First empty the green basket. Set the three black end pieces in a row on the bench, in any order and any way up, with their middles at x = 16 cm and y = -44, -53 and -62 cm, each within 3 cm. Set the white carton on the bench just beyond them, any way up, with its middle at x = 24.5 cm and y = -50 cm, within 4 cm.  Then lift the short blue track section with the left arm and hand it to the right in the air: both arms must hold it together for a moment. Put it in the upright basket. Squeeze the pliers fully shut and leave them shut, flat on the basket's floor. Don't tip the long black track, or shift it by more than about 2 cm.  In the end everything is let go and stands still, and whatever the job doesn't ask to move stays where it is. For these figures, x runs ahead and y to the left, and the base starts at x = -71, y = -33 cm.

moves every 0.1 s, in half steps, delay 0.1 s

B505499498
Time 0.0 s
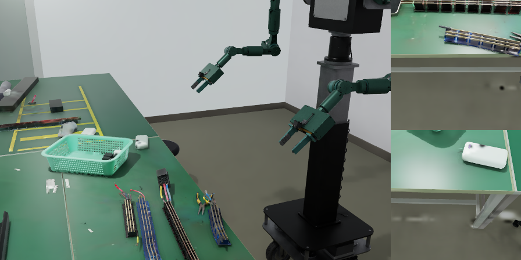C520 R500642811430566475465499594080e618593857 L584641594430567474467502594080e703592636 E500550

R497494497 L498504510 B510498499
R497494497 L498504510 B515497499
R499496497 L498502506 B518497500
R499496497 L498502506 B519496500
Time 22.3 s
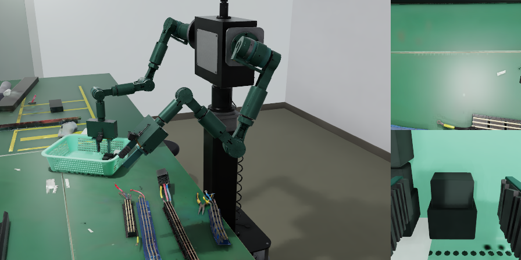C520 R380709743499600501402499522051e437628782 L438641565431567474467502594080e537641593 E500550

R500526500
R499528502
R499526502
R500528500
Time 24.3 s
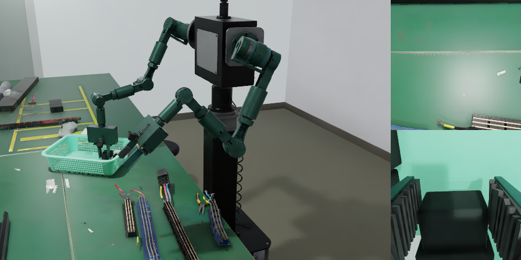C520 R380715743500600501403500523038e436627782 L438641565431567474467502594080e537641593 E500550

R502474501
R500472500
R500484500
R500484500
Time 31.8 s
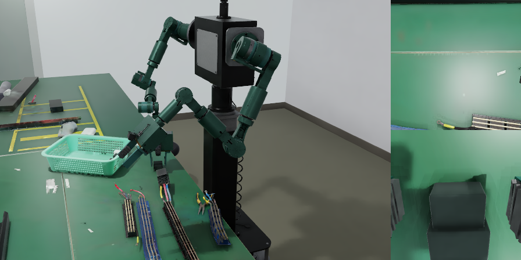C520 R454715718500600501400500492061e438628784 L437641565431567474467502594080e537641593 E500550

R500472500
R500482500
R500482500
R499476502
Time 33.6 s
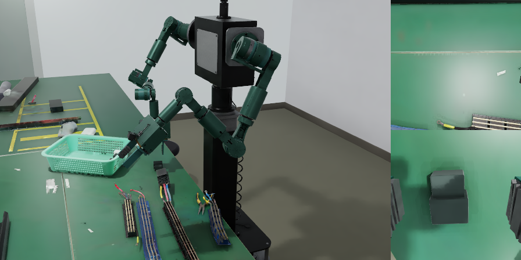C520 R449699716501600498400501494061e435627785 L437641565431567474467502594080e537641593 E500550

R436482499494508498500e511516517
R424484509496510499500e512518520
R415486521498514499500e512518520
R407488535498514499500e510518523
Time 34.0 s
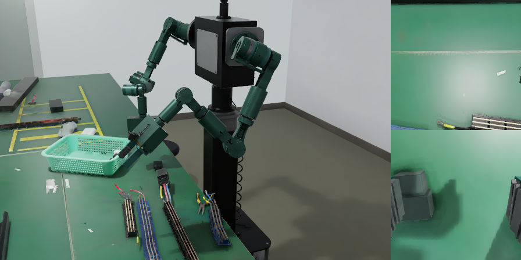C520 R433695717502600495400502501061e437630789 L438641565431567474467502594080e537641593 E500550

R401492550500514500500e511520526
R402496565502516501500e511518526
R406500575502518501500e510516525
R416502583504516501500e510516525
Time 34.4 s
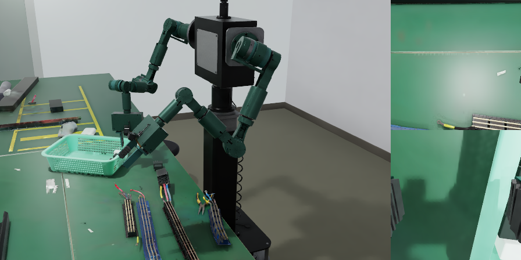C520 R414694728501600495401501510061e439634794 L438641565431567474467502594080e537641593 E500550

R427504588506516500500e507512522
R438504581506514500500e505510519
R454502570504512500500e504508517
R468502554504510500500e504506512
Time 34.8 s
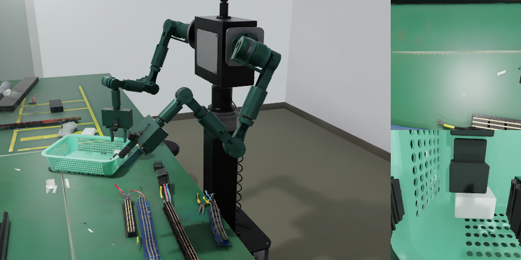C520 R398694747500600499402500522061e441636798 L438641565431567474467502594080e537641593 E500550

R483502532e502504507
R493502512e501502503
hold
hold
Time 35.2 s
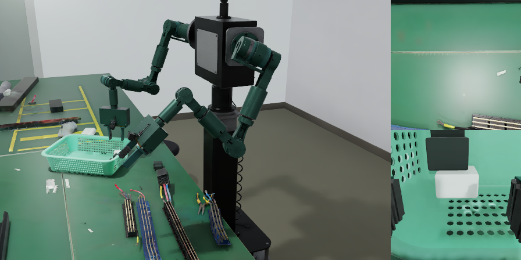C520 R396694751500600500403500524061e441637800 L438641565431567474467502594080e537641593 E500550

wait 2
R500510504
R501522509
R502526511
R502526511
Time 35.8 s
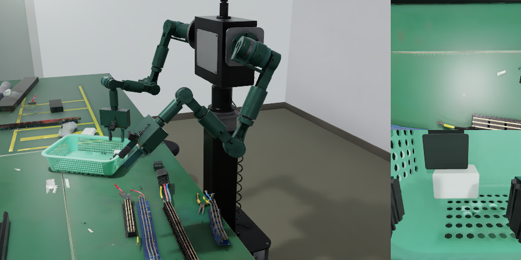C520 R396698753500600500403500524061e442638801 L438641565431567474467502594080e537641593 E500550

R500526511
R500526511
R502524511
R503520510
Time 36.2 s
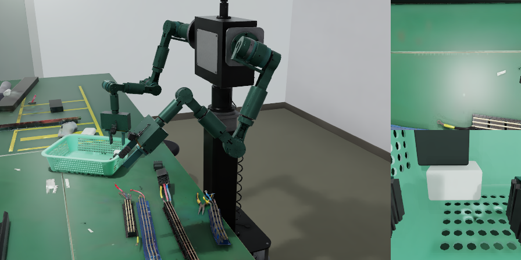C520 R396703755500600500403500524061e444639803 L438641565431567474467502594080e537641593 E500550

R500522506500498500500
R499526504
R500528504
R502528505
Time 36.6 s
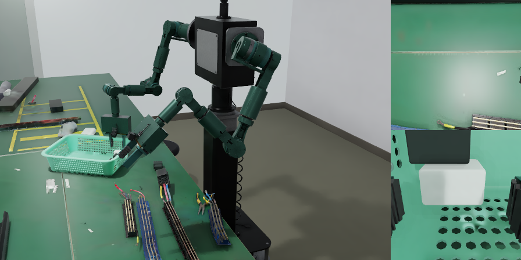C520 R396708756500600500403500523061e445640804 L438641565431567474467502594080e537641593 E500550

R500528504
R501526503
R500526504
R500520504
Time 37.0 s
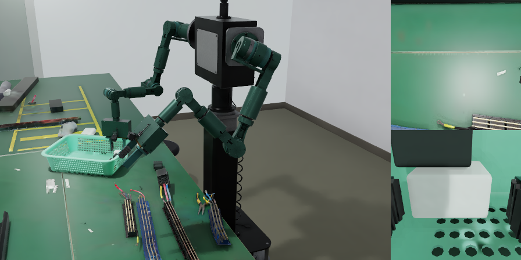C520 R396714757499600500403499523061e446640805 L438641565431567474467502594080e537641593 E500550

R501508503
hold
R502502501500500500481
R502502501500500500481
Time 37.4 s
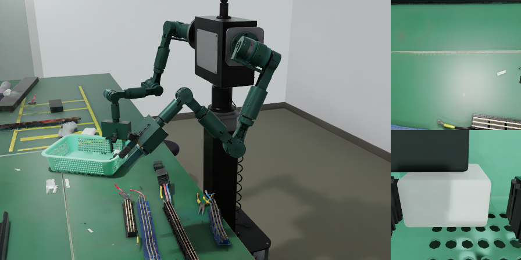C520 R396715757499600499403499523058e446640805 L438641565431567474467502594080e537641593 E500550

R500500500500500500489
hold
hold
hold
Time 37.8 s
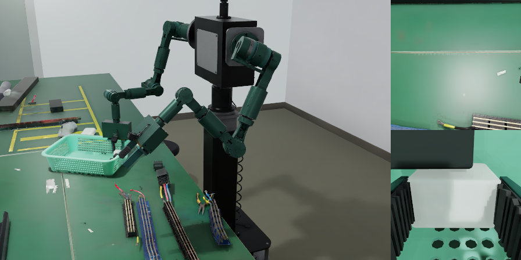C520 R396715757500600500403500523045e446640805 L438641565431567474467502594080e537641593 E500550

hold
R500488500
R500476500
R500474500
R500474500
R500472500
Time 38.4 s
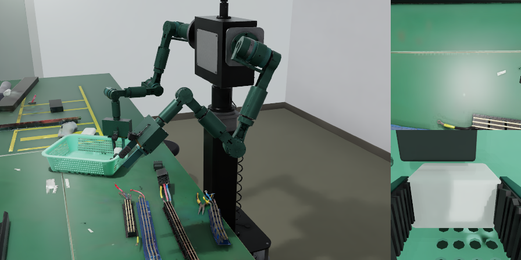C520 R397711758500600500403500523045e446640805 L438641565431567474467502594080e537641593 E500550

R498472499
R498472499
R500482500
R500482500
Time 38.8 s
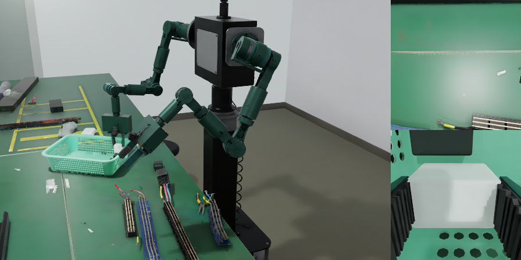C520 R397706758500600500403500522045e445640806 L438641565431567474467502594080e537641593 E500550

R500476500497500501500
R498472499
R500472500496500500500
R500472500
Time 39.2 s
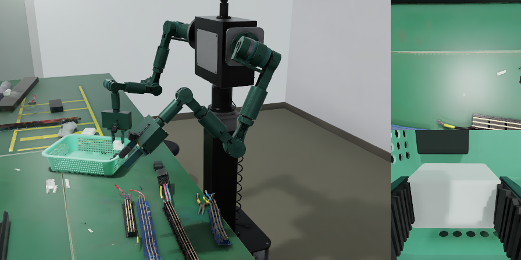C520 R397701757499600499403500522045e444640806 L438641565431567474467502594080e537641593 E500550

R499472502496500500500
R498474499
R498484499
R500482500497500501500
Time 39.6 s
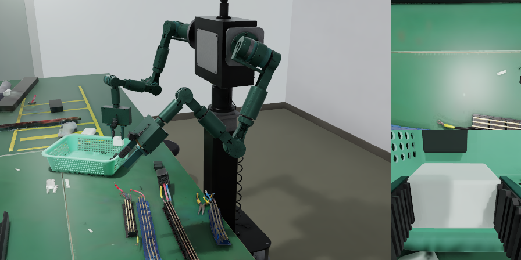C520 R397695757499600496403500522045e444640807 L438641565431567474467502594080e537641593 E500550

R500476500495500502500
R500474500
R500472500496500500500
R500472500
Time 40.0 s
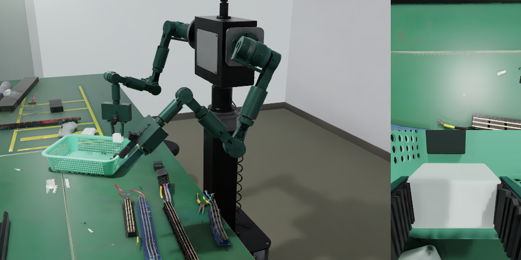C520 R397689757499600493403500522045e443639808 L438641565431567474467502594080e537641593 E500550

R498472499496500500500
R498472499
R500482500
R500494500
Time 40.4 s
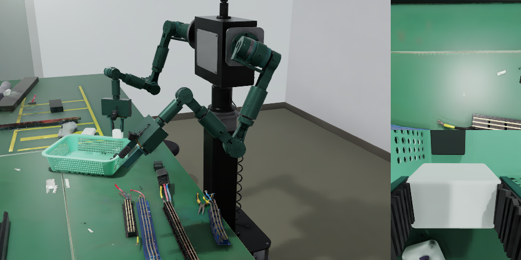C520 R397684757498600491402500522045e442639808 L438641565431567474467502594080e537641593 E500550

hold
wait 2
R504500491497500501500e502502501
R512502470496496500500e498498493
R522502444495490496500e491492484
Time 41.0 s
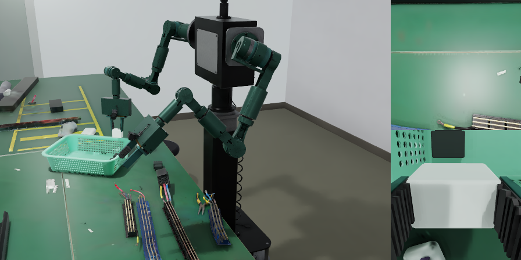C520 R398684755498599490402500521045e441638807 L438641565431567474467502594080e537641593 E500550

R534502419493488495500e485486473
R546502402493484495500e484484468
R561502393494482493500e480478462
R573504393496480494500e477476461
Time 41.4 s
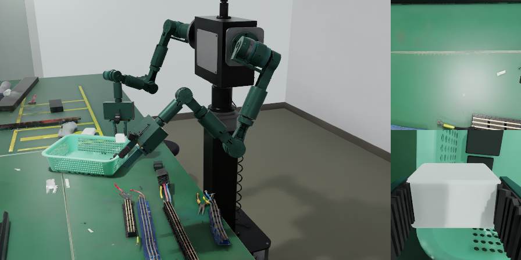C520 R407685736504599485401506511045e438635801 L437641565431567474467502594080e537641593 E500550

R581506396498480495500e475472458
R581510411500482496500e475468458
R580514426503482499500e474466458
R573520445506486500500e474462458
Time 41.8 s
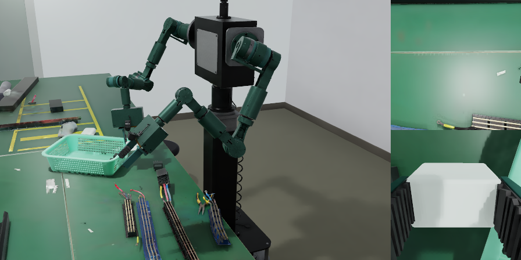C520 R425688716509599486400509498045e432628792 L437641565431567474467502594080e537641593 E500550

R563524460508488501500e473460459
R547528478509490504500e476460463
R532530489510494508500e477460465
R518530498511498511500e480462469
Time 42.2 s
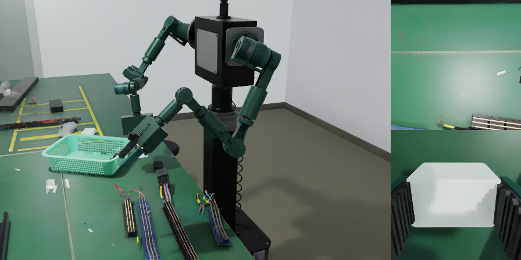C520 R436694711507600494401506492045e427621785 L437641565431567474467502594080e537641593 E500550

R504528506511498511500e484468475
R495522507507500509500e486472480
R492516505506500507500e488478487
R492508503e493488491
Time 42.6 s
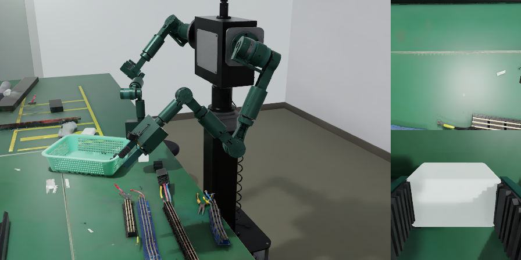C520 R435699712500600500400500492045e424615780 L437641565431567474467502594080e537641593 E500550

Re498496499
hold
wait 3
R500512500
R500524500
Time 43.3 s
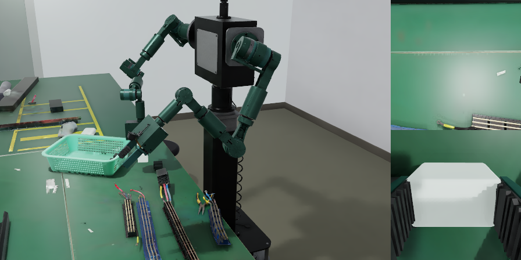C520 R434700712500600500400500493045e424614779 L437641565431567474467502594080e537641593 E500550

R502528501
R502528501
R499530502
R499528502
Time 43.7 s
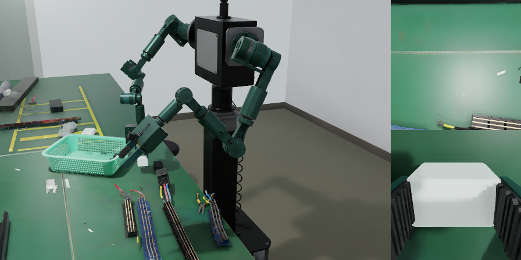C520 R434706712500600500400500493045e426616779 L437641565431567474467502594080e537641593 E500550

R500528500
R500528500
R502526501
R502524501
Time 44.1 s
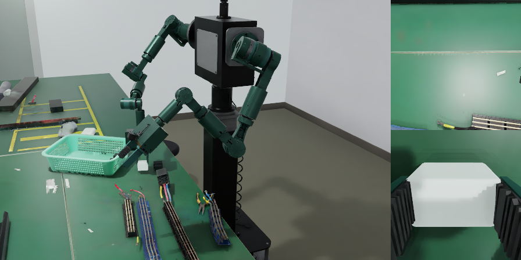C520 R434712713500600501400500492045e428617778 L437641565431567474467502594080e537641593 E500550

R501520498
R500518500
R500510500
hold
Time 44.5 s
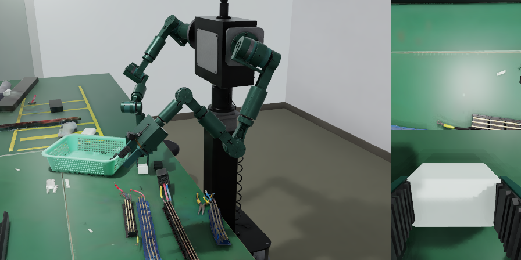C520 R435716713500600501400500492045e429618778 L437641565431567474467502594080e537641593 E500550

R500500500499500502517
R500500500499500502517
R500500500500500500510
hold
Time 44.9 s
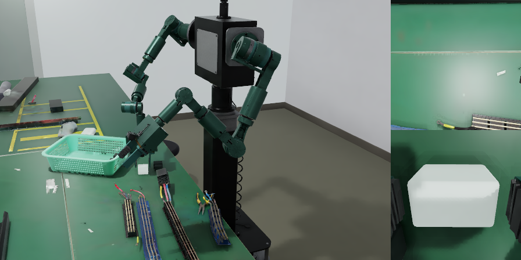C520 R434715712499600500400499492061e429618778 L437641565431567474467502594080e537641593 E500550

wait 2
R500488500
R500476500
R501472498
R500474500
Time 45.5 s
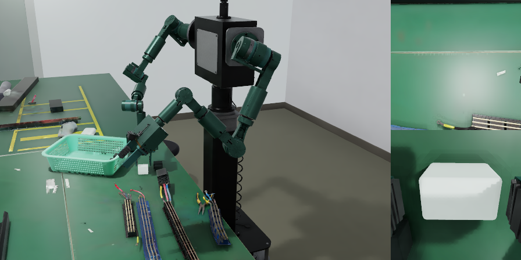C520 R435712712500600500400500492061e428618778 L437641565431567474467502594080e537641593 E500550

R500472500
R499472502
R497472501
R498474499
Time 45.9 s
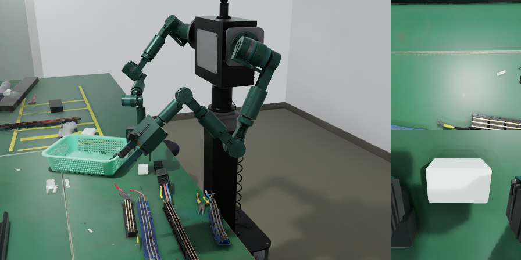C520 R435706712500600500400500492061e426616779 L437641565431567474467502594080e537641593 E500550

R500474500
R500472500
R500484500
hold
